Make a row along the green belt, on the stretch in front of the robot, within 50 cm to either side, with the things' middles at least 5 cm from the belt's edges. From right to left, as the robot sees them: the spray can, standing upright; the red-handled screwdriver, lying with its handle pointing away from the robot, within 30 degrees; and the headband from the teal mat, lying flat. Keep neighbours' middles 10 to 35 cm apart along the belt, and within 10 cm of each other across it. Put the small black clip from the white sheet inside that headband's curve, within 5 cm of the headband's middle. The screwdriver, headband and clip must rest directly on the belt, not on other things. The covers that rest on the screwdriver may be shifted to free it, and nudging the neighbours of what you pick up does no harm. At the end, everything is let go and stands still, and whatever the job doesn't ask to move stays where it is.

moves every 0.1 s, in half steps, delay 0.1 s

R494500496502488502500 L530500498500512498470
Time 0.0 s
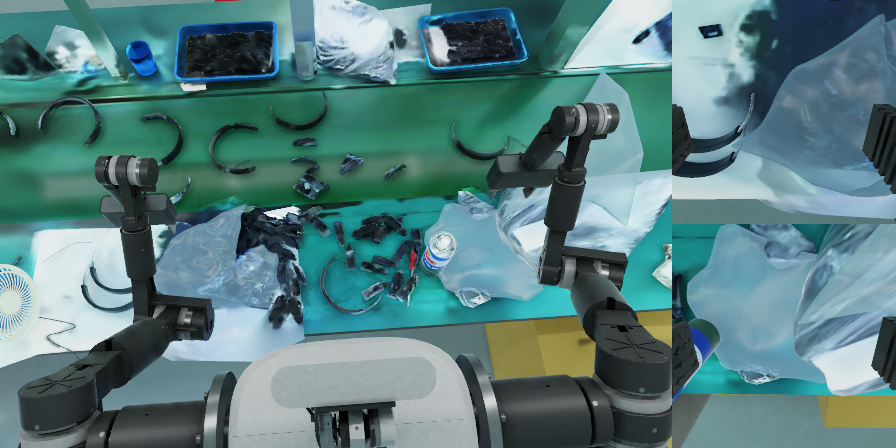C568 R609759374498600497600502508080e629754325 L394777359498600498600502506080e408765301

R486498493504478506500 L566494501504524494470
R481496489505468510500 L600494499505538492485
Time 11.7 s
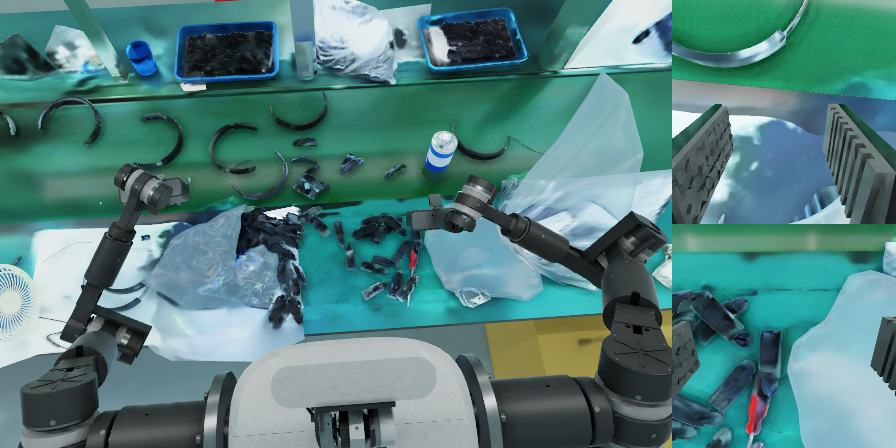C568 R566785369499589545600499504079e648742326 L393789382495596527598500517042e371761292

R469562430520526499500 L396548433498494500500e464528411
R461568421518528501500 L408568435498494500500
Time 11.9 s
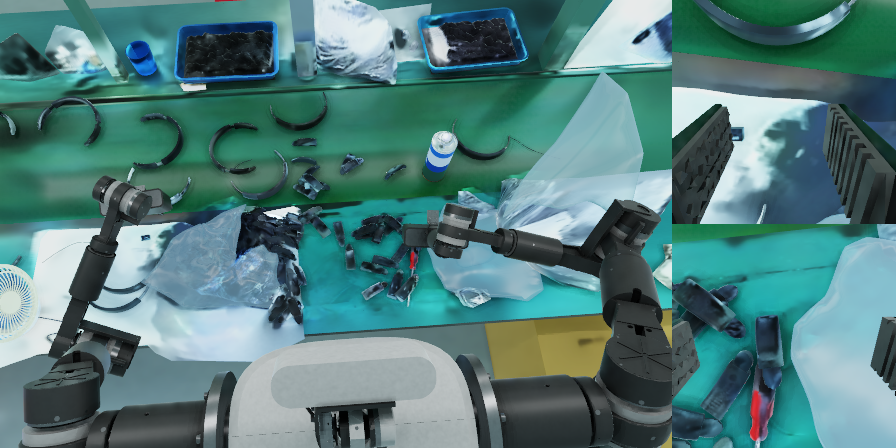C568 R565791363505585552600498492079e646739328 L382792376495596526598500519042e365763284

R473542450508514501500e449550480 L447546458
R484516475 L483516485
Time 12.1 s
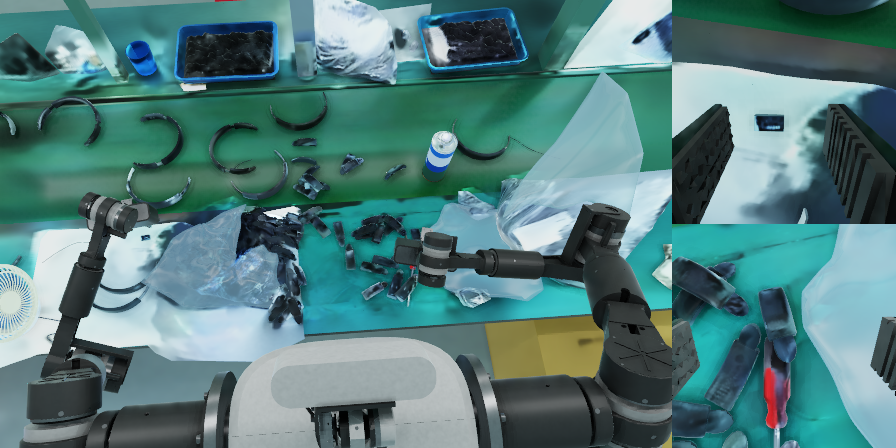C568 R561797356510582556599500484079e639744328 L373799370494597525598500521042e363766276

hold
hold
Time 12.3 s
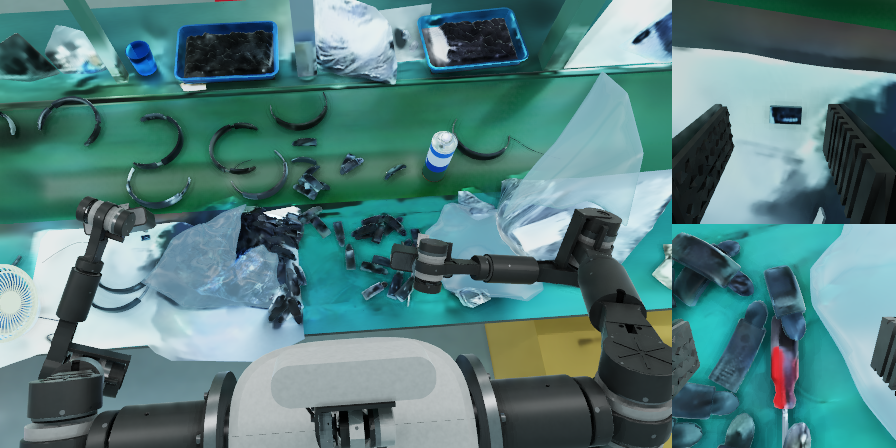C568 R560798355510582556599500483079e637746327 L372800368494597525598501522042e362766274

hold
R498526496500500500460 L502520500500502500500
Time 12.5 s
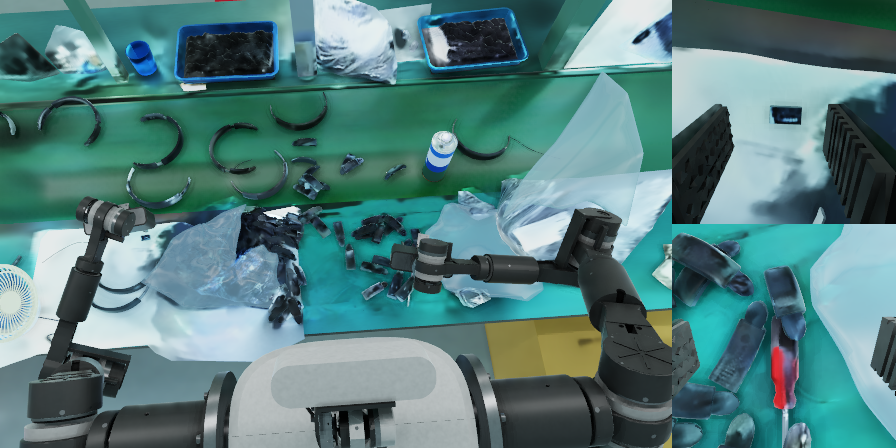C568 R560798355510582556599500483079e637746326 L372800369494597525598501522042e362766274

R498550494500500500460 L506542502500504500500
R501550492500500498468 L504542500
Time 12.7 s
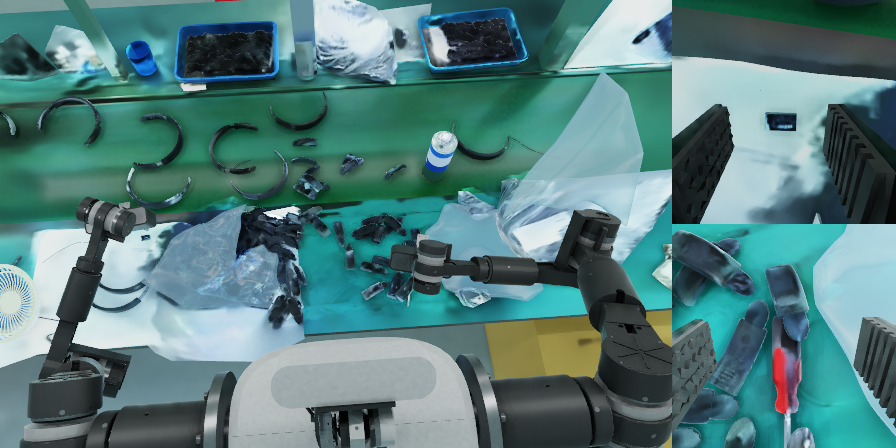C568 R560801355509582556599500483054e638747326 L373801370494596526598500520042e362766274

R501538492500500498487 L502532498
R500532494498500500494e498494506 L502528498
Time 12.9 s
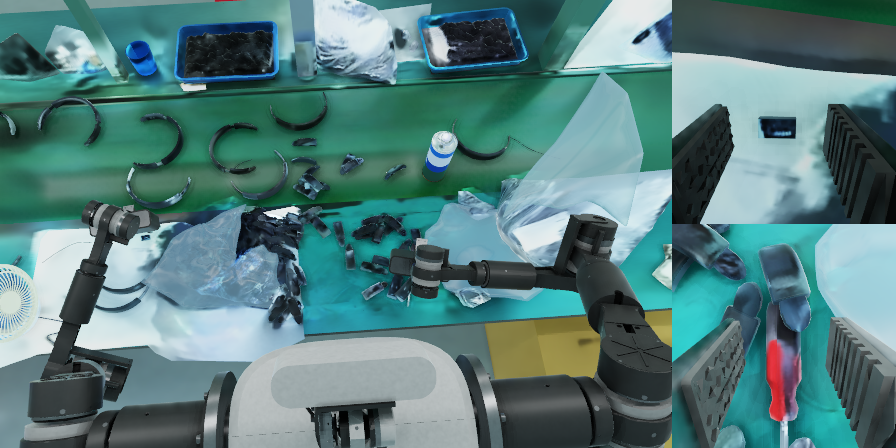C568 R560806354510582557599499483036e638749324 L373805370495596526598500520042e362767273

R500530498e499488512 L500526498e517514489
R500522504 L500522498e517514491
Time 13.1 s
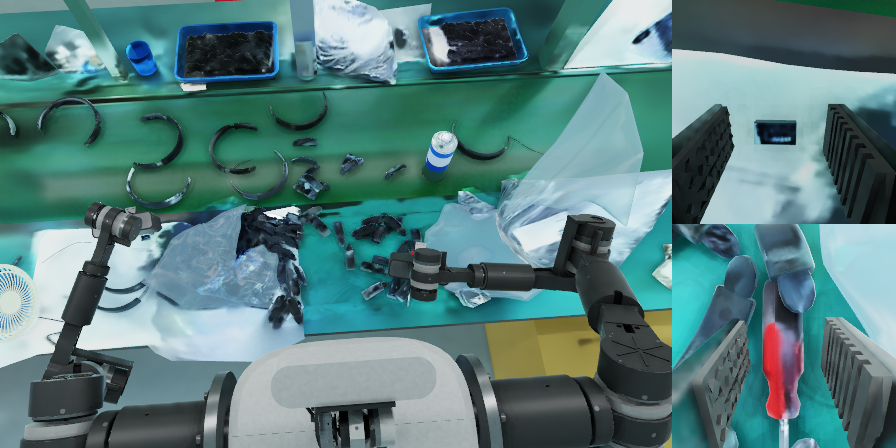C568 R560810354510582556599499483032e638749324 L373809370494596526598501519042e364768272

R500520500 L502520498
R500510498 L500512498
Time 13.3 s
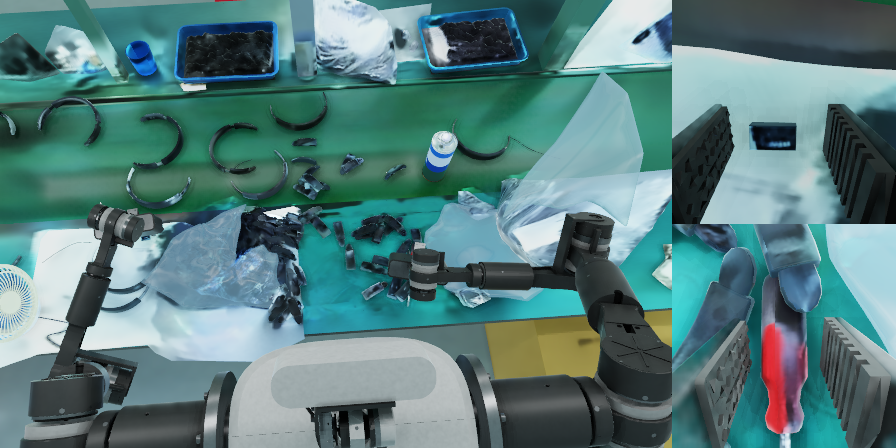C568 R560812354510582556599499483032e638748325 L373811370495596526598500520042e365769271

Re500494506
hold
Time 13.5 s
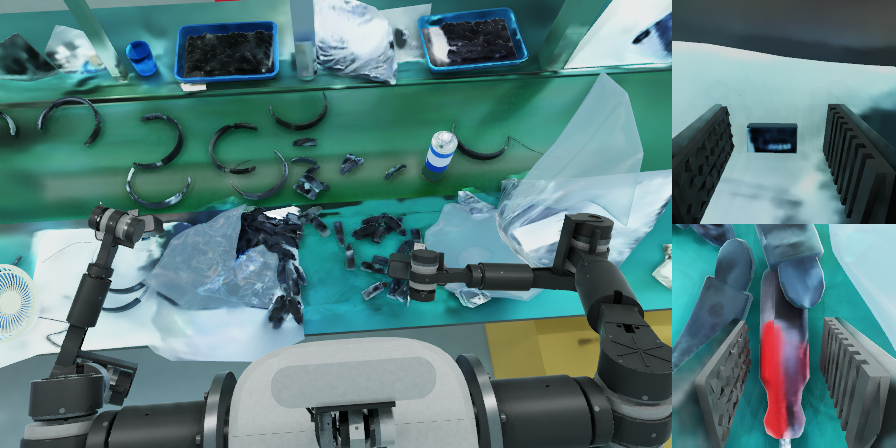C568 R560812354510582556599499483032e638749325 L373811370495596526598500520042e365769271

hold
hold
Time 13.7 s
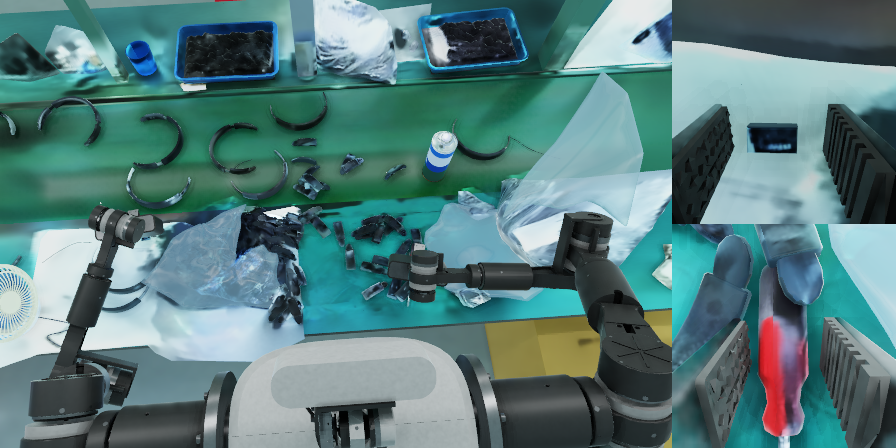C568 R560812354510582556599499483032e637748325 L373811370495596526598500520042e365769271

hold
R500500500500500500476 L500502500500500500468
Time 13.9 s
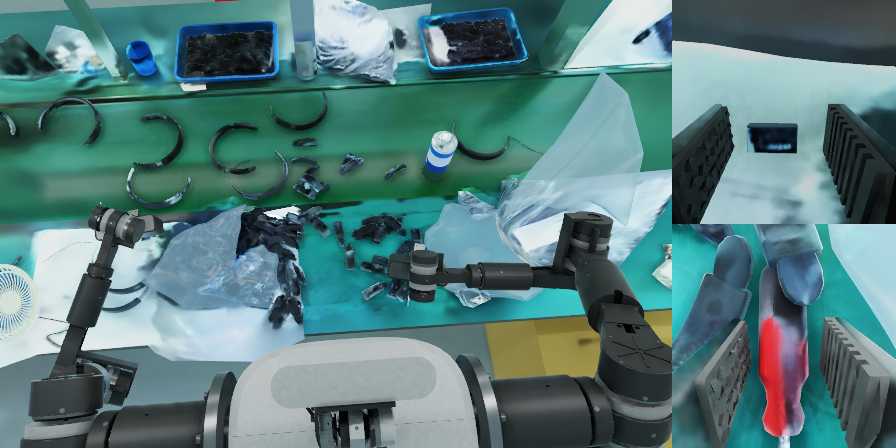C568 R560812354510582556599499483032e637748325 L373811370495596526598500520042e365769271

R500500500500500500476 L500506500500500500468
R500500500500500500490 L500504500500500500483
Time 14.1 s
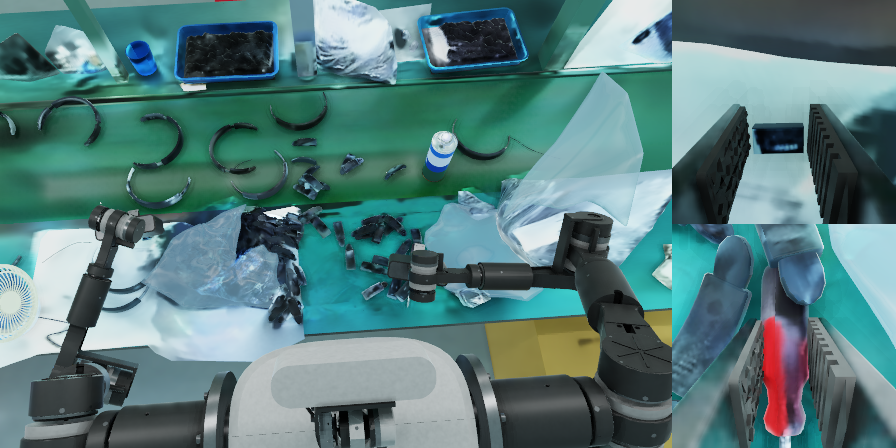C568 R560812354510582556599499483019e637748325 L373811370495596526598500520025e365769271

R500500500500500500490e500492506 L500502500500500500488
R500500500500500500490e500492506 L500502498500500500488
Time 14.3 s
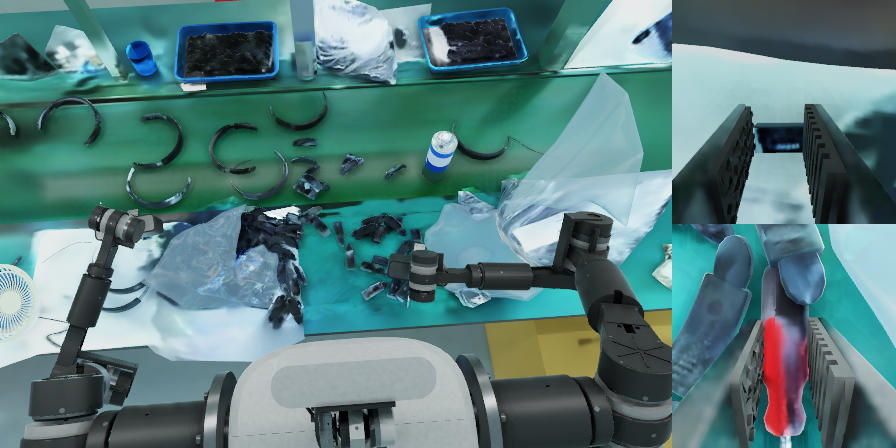C568 R560812354510582556599499483018e637748325 L373811370495596526598500520022e365769271

L500502500500500500488
R500488500 L500490500
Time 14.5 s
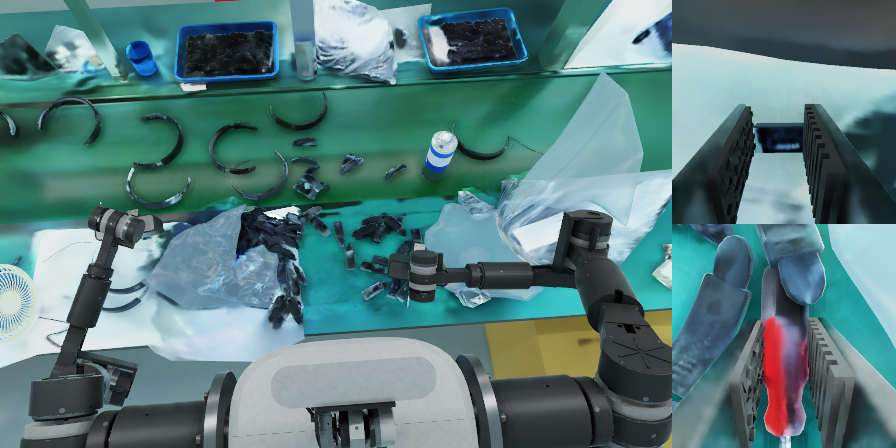C568 R560812354510582556599499483018e637747326 L373811370495596526598500520022e365770271

R502478500 L500480498
R500472502 L500468500
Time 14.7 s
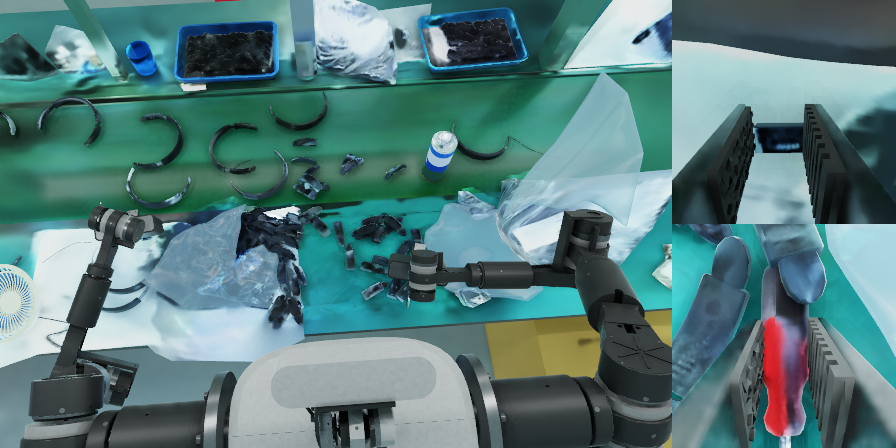C568 R560811353510582556599499483018e637747326 L373811369494597525598500520022e365769271

R500470502e496472524 L500462502
R500468502e494468528 L500458504
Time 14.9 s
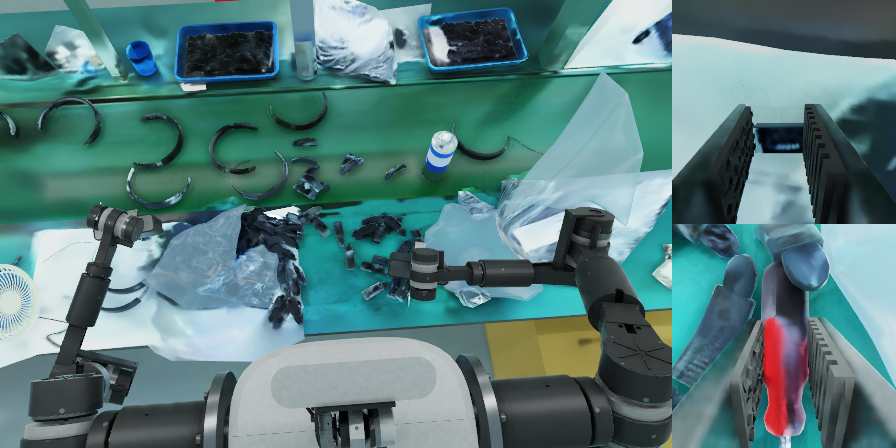C568 R560809353510583555599499483018e637745327 L373808369495597524598500520022e365769272

R500464504 L500456504e511498517
R498454502 L500456502e515500519
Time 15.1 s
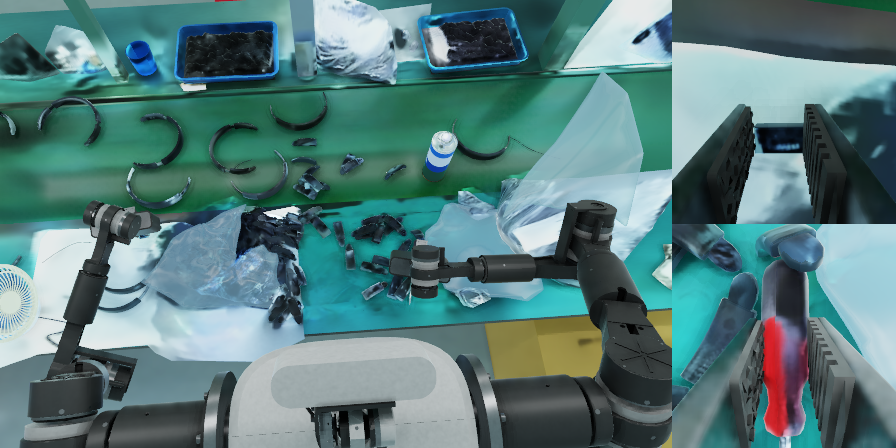C568 R561805354511582556599499483018e637742330 L373804369494597524598501520022e365768273

R498446502 L504456504
R498464504e494472522 L502474504
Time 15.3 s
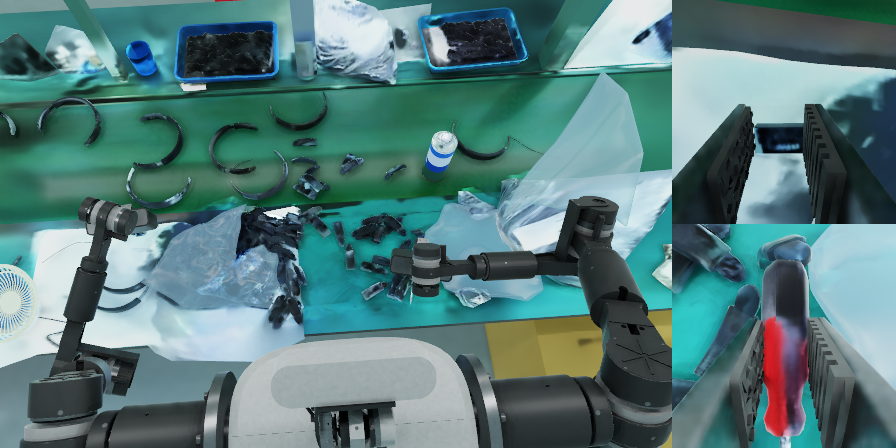C568 R561801353511583555599499483018e636740331 L373800369494597524598501520022e366768275

R498488502e497480514 L500490504
hold
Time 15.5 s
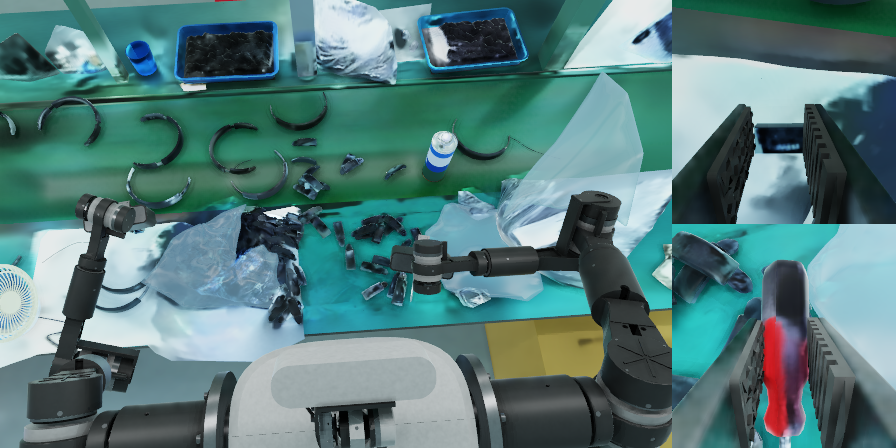C568 R560797354510582556599499483018e636738333 L373797369494597525598501520022e366768276

hold
hold
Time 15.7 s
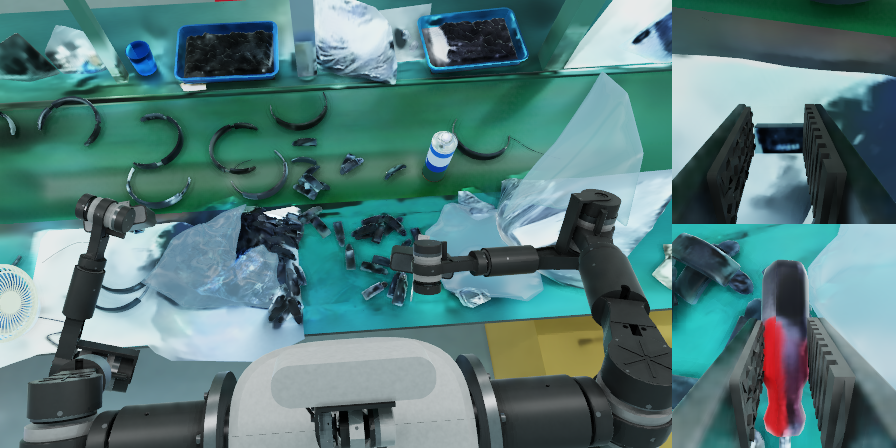C568 R560797354510582556599499483018e636738333 L373797369494597525598501520022e366768276

R492498532 L529494518500502500490
R484498563 L556486536
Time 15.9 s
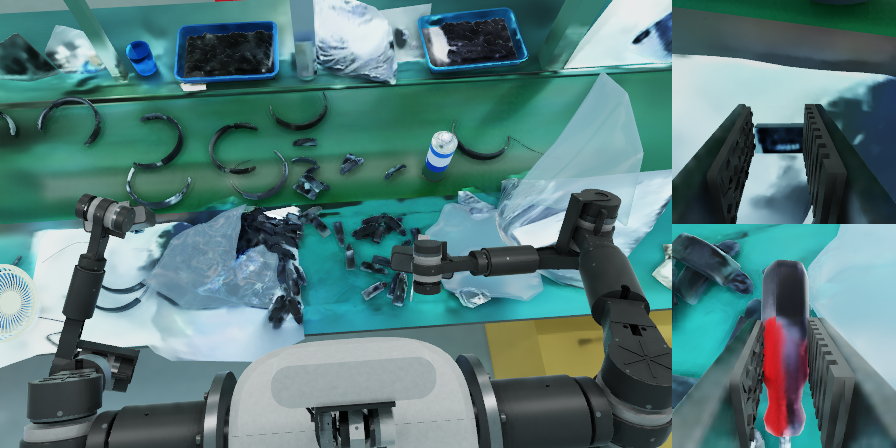C568 R560797355510582556599499483018e636737334 L374797370494597525598501520022e367767277

R477494599502500500490 L586476556500506500490
R472494618502498500490 L604472567500508498490
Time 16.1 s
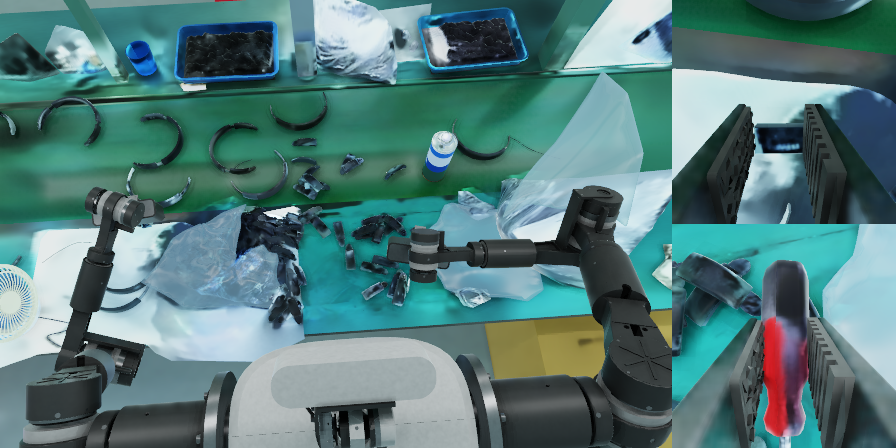C568 R558797362510582556599499484018e635735335 L381795374495597525598501519022e370767283

R469492628 L613468574502508498490e580484584
R469490626500498500490 L615466574502508500490e586478582
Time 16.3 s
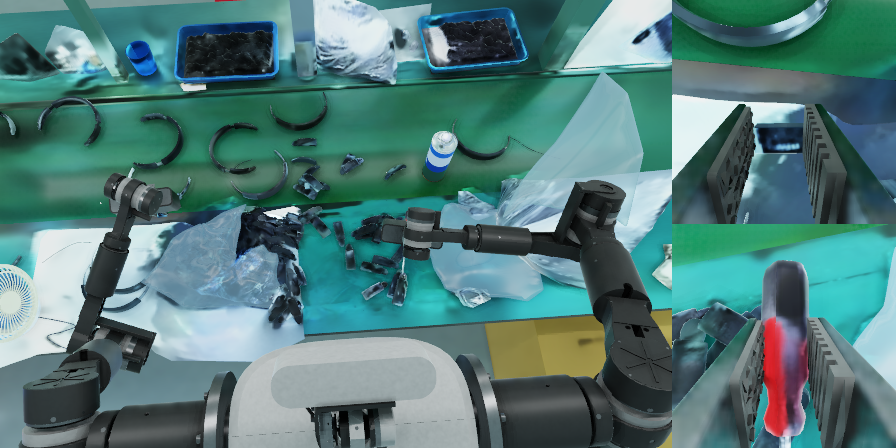C568 R554797375509582556599499485018e633733337 L391792381495597525599500516022e376765291

R467492626 L619468574500508498490
R469492626 L615468574500508498490
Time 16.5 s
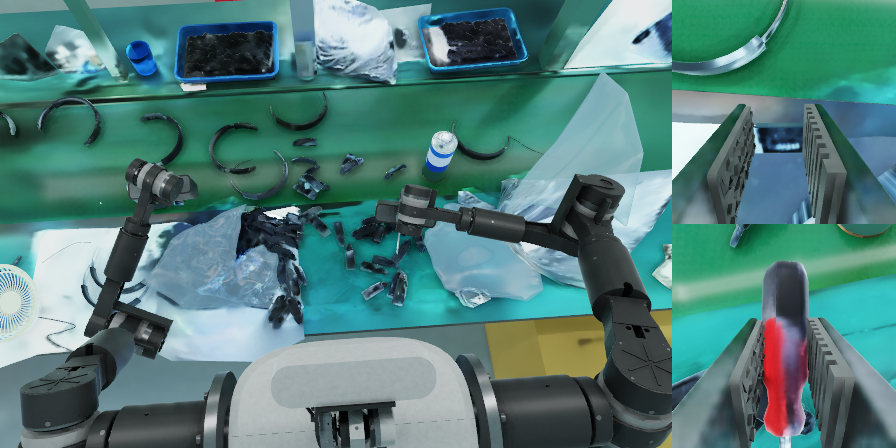C568 R551797388508582556599499487018e630730339 L403790388496597525599501514022e385763299

R467490626502498500490e447498510 L617478572502508500490
R465490626e439500508 L622488569502510500490
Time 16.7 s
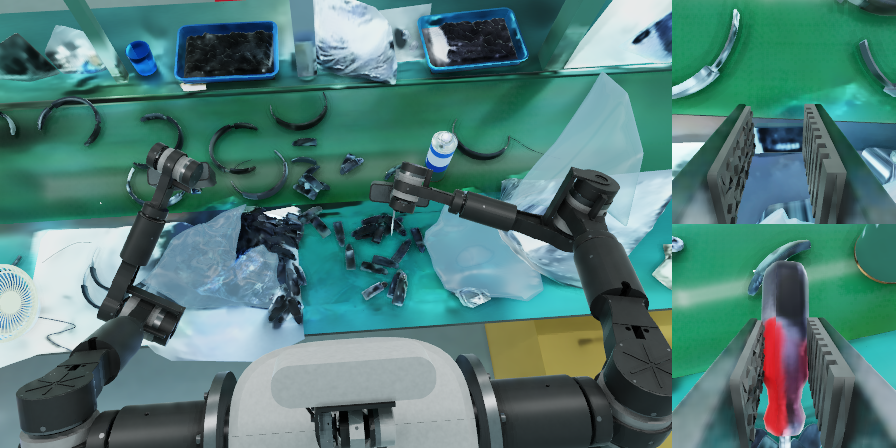C568 R548796402508582557599499488018e625729341 L414788396497597525599500511022e392759307

R465494622500500502490 L622508559500512500490
R464494620 L619524552500512500490
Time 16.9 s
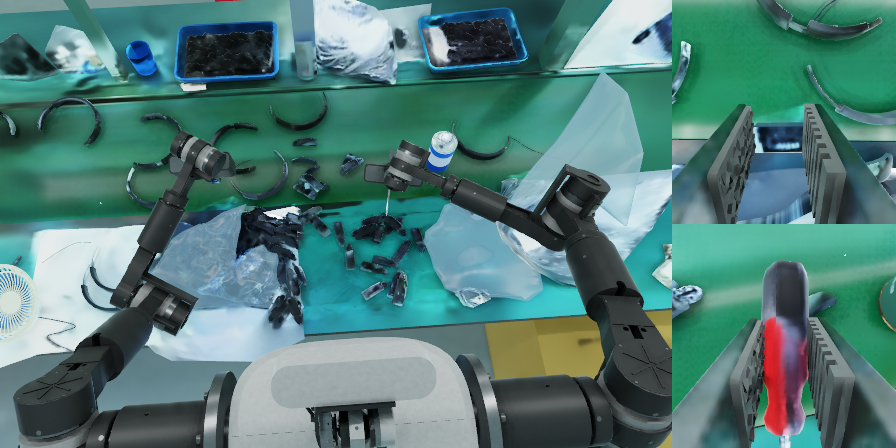C568 R544795419507582557599499489018e616728342 L430788404498597526600500506022e401754313

R466502612500500502490 L607542544500512500490
R467512598 L594550535500510500490
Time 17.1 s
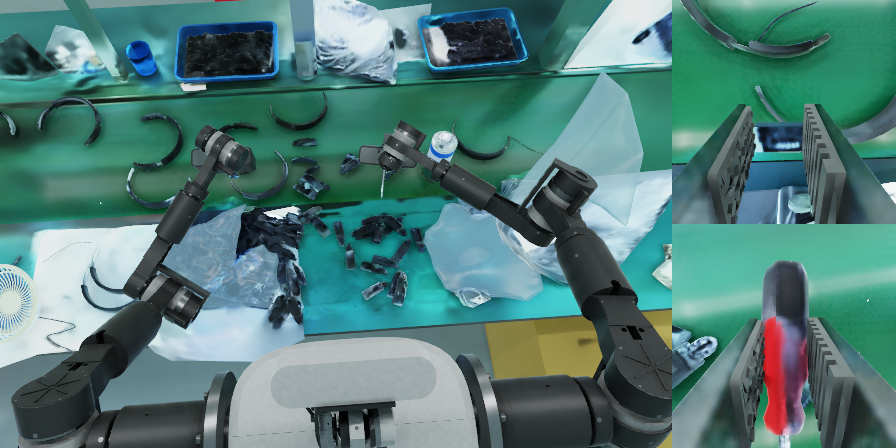C568 R541795428507582557599499490018e610726343 L438791408499596526600500503022e407752316

R480542557498500500490 L557564518498506500490
R489566517e451524483 L524572506
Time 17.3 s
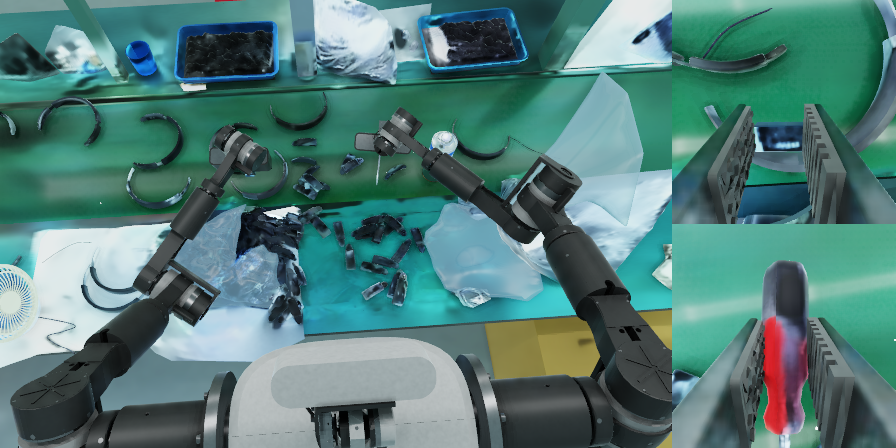C568 R539798438506582557599499490018e602725344 L447797412500596526600500500022e412751317

R492566501e467530482 L506570500
R494560494 L502560496
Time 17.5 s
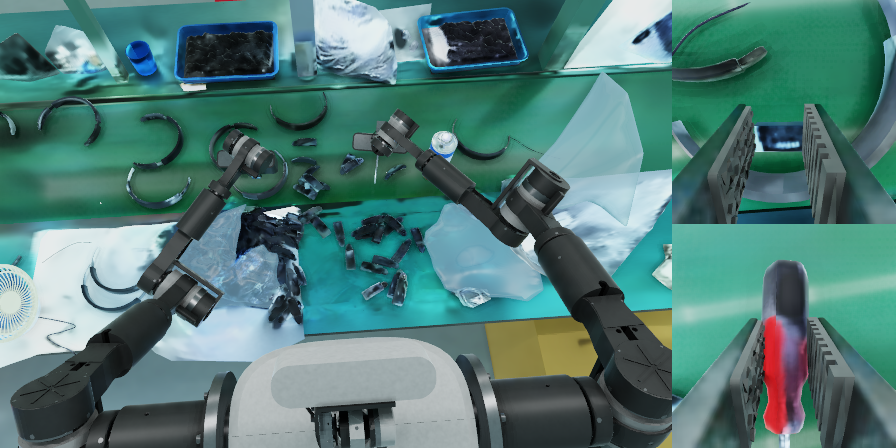C568 R538804440507582557600499490018e597726342 L449804413500596527600500500022e413751317

R498542498 L500544496e484504497
R498530496 L500530496e480500501
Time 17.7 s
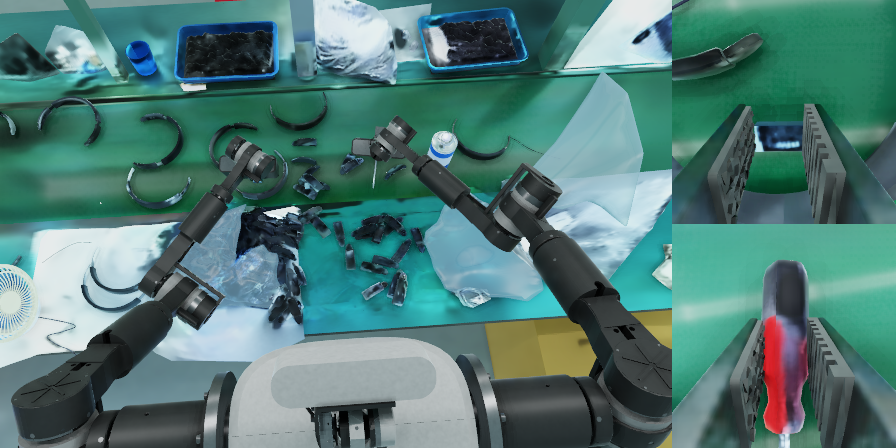C568 R538811439507582557599499490018e594728341 L450811412501597526600499499022e413752316

R498514498 L494514502
L496504500
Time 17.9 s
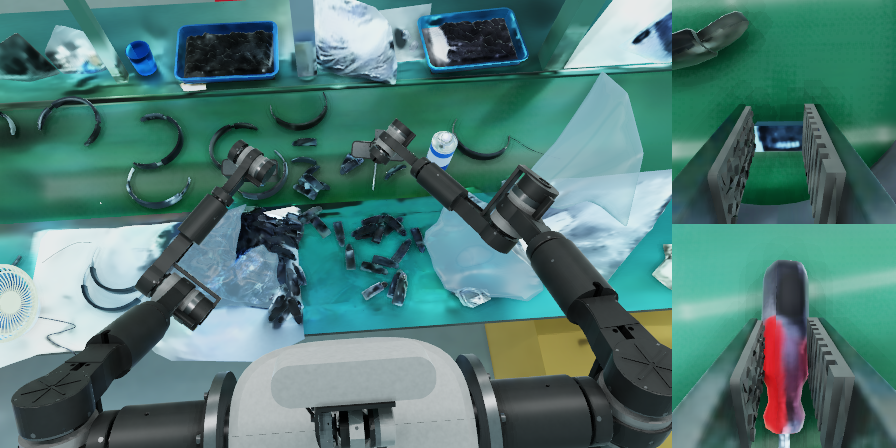C568 R538812439507582557599499490018e593729340 L449812412500597526600500499022e412752316

hold
hold
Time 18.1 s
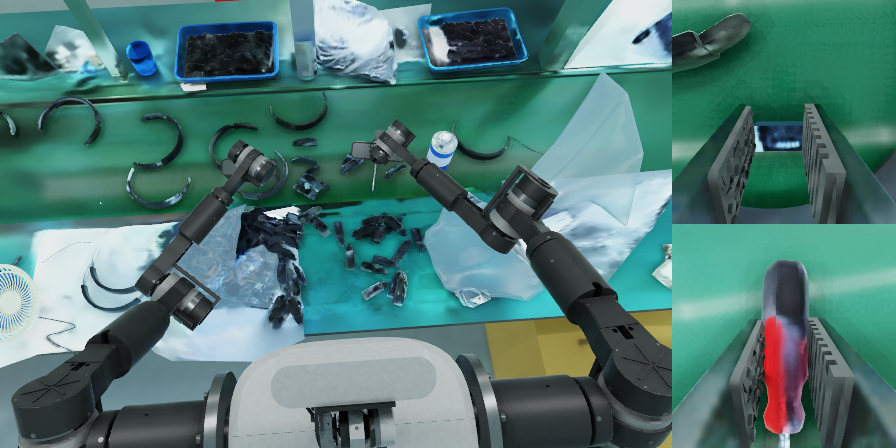C568 R538812439507582556599499490018e593729340 L449812412500597526600500499022e412752317

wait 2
R500498500500500500518 L500500500500500500515
R500498500500500500518 L500500500500500500515
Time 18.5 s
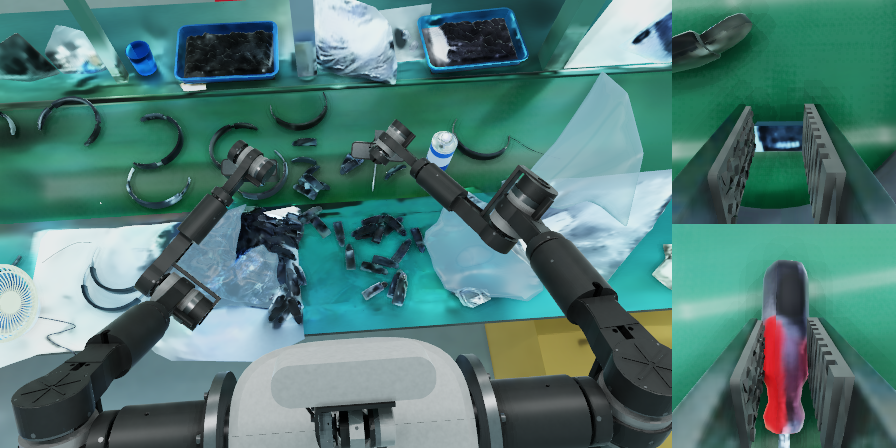C568 R538813439507582556599499490023e593729340 L449812412500597526600500499026e412752317

R500500500502500500509 L500502500500500500506
hold
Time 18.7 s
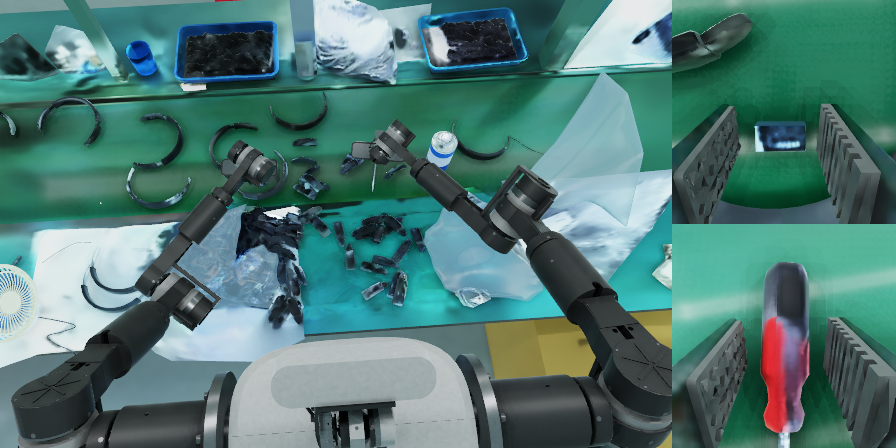C568 R538812439507582557599499490035e593729340 L449812412500597526600500499036e412752317

hold
hold
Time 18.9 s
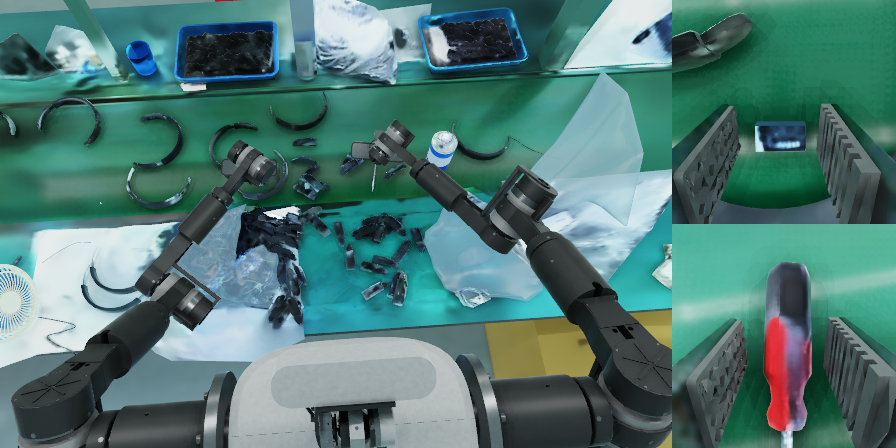C568 R537812439506582557599499490035e593729340 L449812412500597526600500499036e412752317

R500472500 L500470500
R500444500 L500442500
R500416498 L494416494
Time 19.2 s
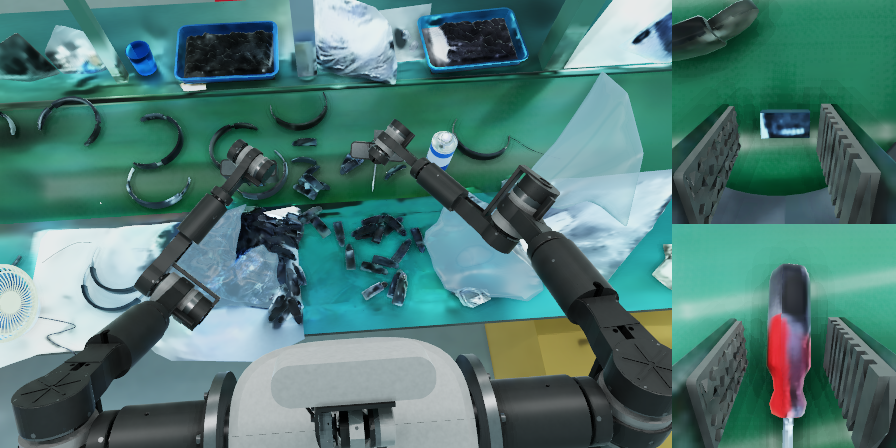C568 R537809438506582556599499490035e595728341 L449810411499597525600501499036e411751317

R503398490 L491396485
R506398464 L477400460
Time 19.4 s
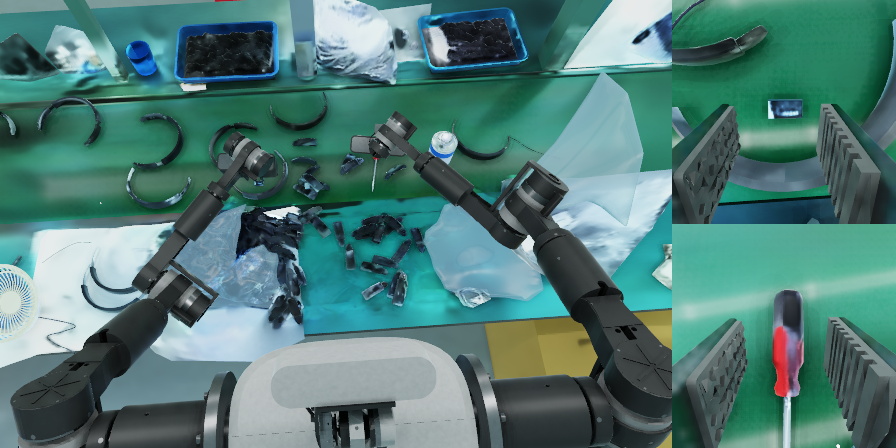C568 R537800437507582556599499490035e599726342 L448800410499597525600501499036e410750318

R508408438 L464412437
R507448462e538506501 L477452462e465512488
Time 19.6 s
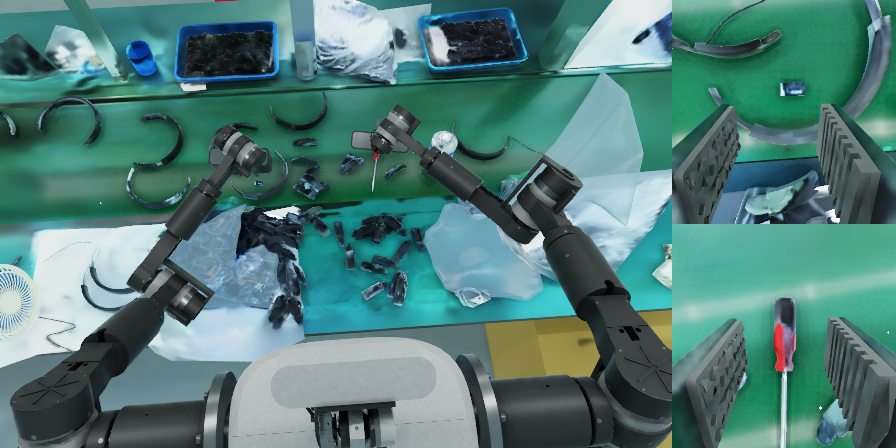C568 R537790432507582556599499489035e604724344 L445789405499597525600501499036e407750318

R502484496e510510497 L493492491
hold
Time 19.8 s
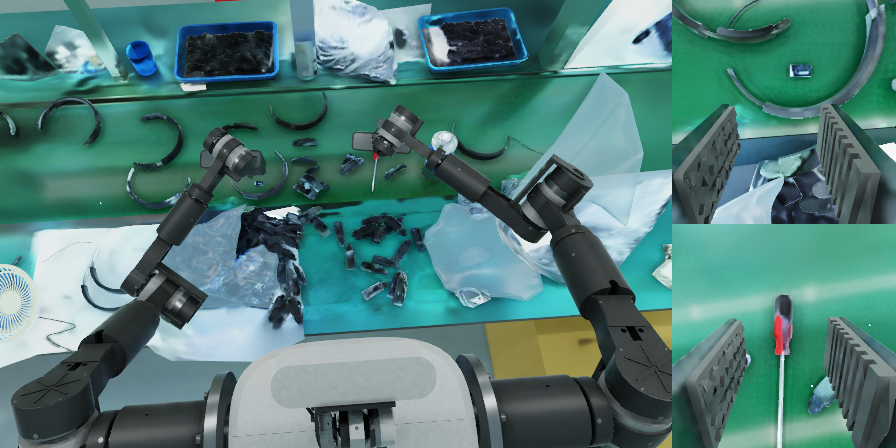C568 R537784429506582557600499491035e608724344 L444785402500597526600500499036e404751316

hold
hold
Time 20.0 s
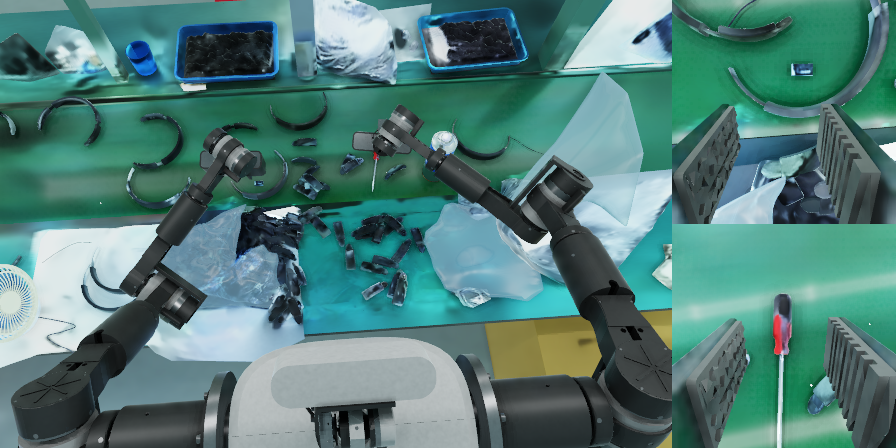C568 R537785429506582557600500490035e608725344 L443785402500597526600500499036e404751316

hold
hold
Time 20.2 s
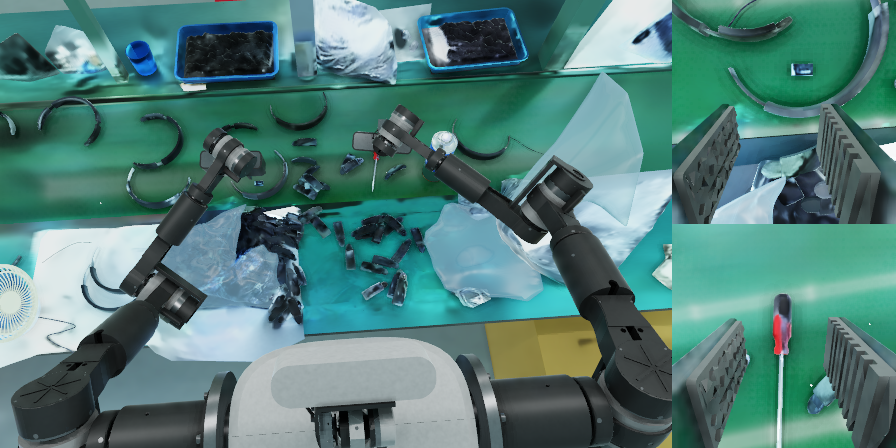C568 R537785429506582557600499490035e608725344 L443785402500597526600500499036e404751316

hold
hold
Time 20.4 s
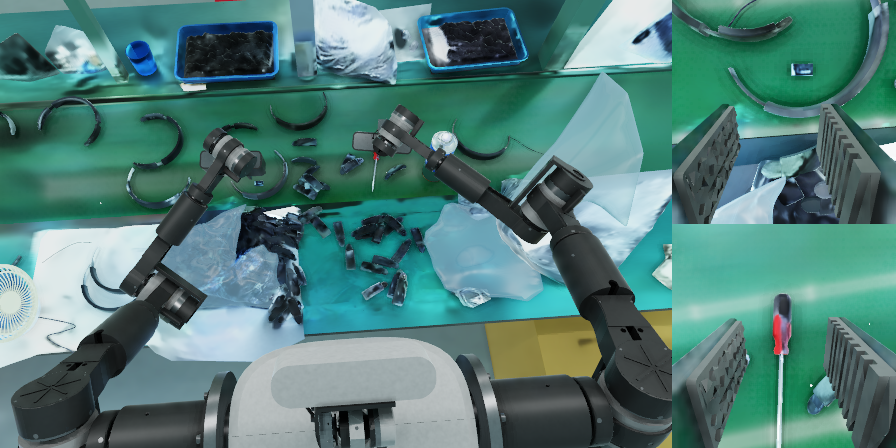C568 R537785429506582557600499490035e608725344 L443785402500597526600500499036e404751316

hold
hold
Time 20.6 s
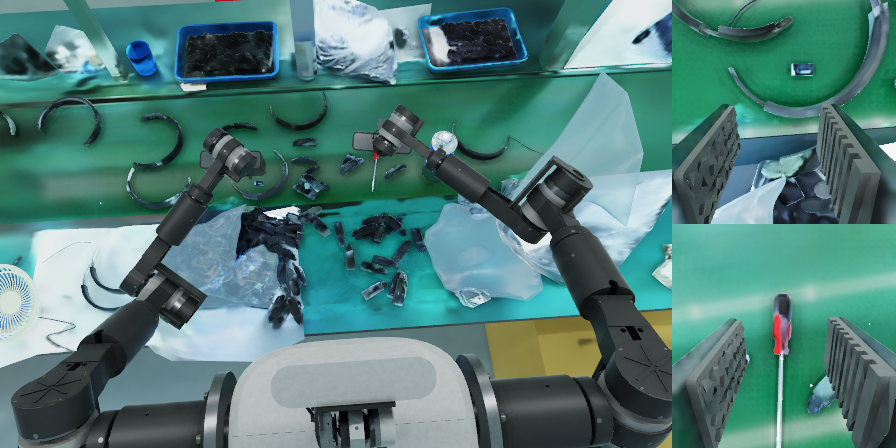C568 R537785429506582557600499490035e608725344 L443785402500597526600500499036e404751316

hold
hold
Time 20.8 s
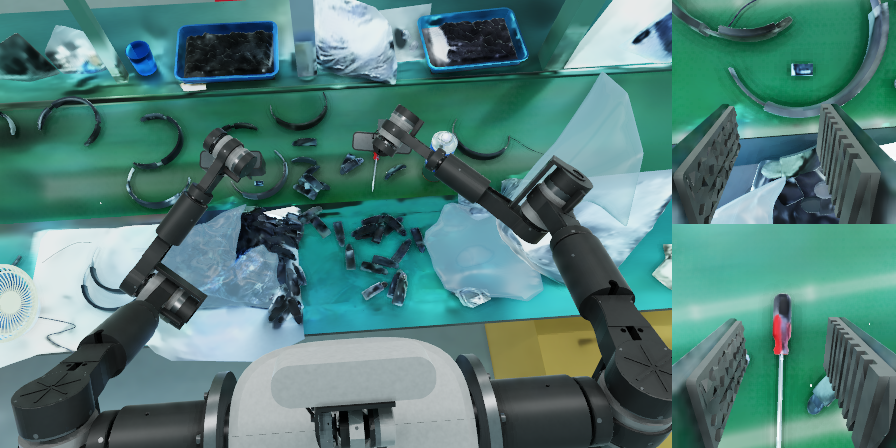C568 R537785429506582557600499490035e608725344 L443785402500597526600500499036e404751316

hold
hold
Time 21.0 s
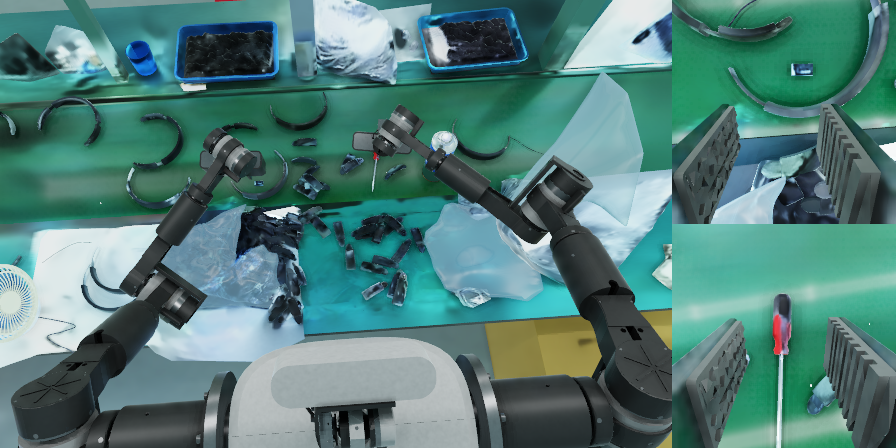C568 R537785429506582557600499490035e608725344 L443785402500597526600500499036e404751316

done
